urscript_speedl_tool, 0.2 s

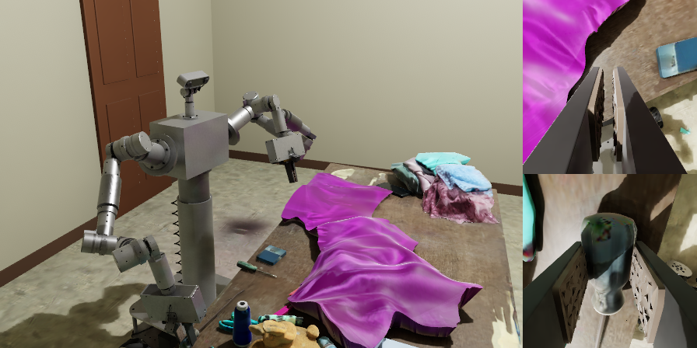R -196 820 986, 21 97 7, -93 18 33, 25. L 118 608 1608, 23 93 -28, -73 -2 -68, 5. Base. Camera 846, 0 34 94, 100 0 0

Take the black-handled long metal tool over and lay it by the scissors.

speedl(in_tool([0.002, -0.003, 0.005, 0.02, -0.01, 0.00]), a=5) # right
rq_move(207) # right
speedl(in_tool([0.000, 0.000, 0.000, 0.00, 0.00, 0.00]), a=5) # left
rq_move(245) # left
set_base([0.000, 0.000, 0.00])
